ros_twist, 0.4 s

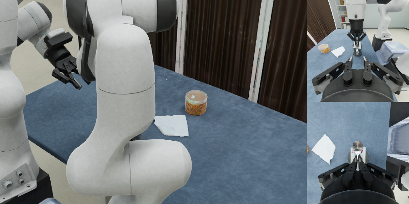R 340 93 122, 0 -7 -100, -100 2 0, 5. L 334 303 178, 0 -88 -47, -100 0 0, 34. Camera -476 -730 982, 62 54 -57, 66 -75 0

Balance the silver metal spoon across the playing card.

right_twist: {linear: {x: -0.001, y: -0.001, z: 0.029}, angular: {x: -0.01, y: 0.01, z: -0.01}}
right_gripper: {position: 0.029}
left_twist: {linear: {x: 0.000, y: 0.000, z: 0.000}, angular: {x: 0.00, y: 0.00, z: 0.00}}
left_gripper: {position: 0.034}
